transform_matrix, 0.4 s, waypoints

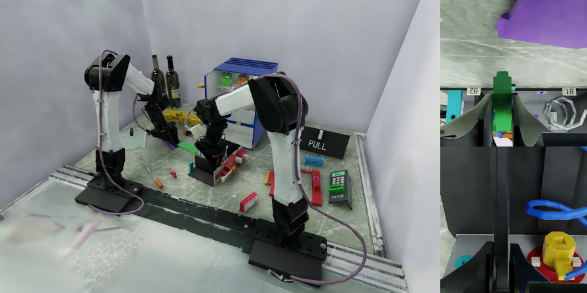R 191 -3 59, 6 26 -96, 97 -22 0, 8. L 283 217 42, -9 -41 -91, 98 -22 1, 12. Camera -447 -266 627, 77 29 -58, 35 -94 0
right matrix: 0.216 0.974 0.064 0.191 0.940 -0.225 0.257 -0.003 0.265 0.004 -0.964 0.059; gripper: 0.008
left matrix: 0.203 0.975 -0.087 0.283 0.884 -0.221 -0.412 0.217 -0.421 0.007 -0.907 0.042; gripper: 0.012

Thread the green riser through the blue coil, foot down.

right matrix: 0.214 0.975 0.065 0.191 0.941 -0.224 0.252 -0.003 0.260 0.007 -0.965 0.056; gripper: 0.000
left matrix: 0.203 0.975 -0.088 0.285 0.881 -0.221 -0.419 0.215 -0.428 0.007 -0.904 0.039; gripper: 0.000
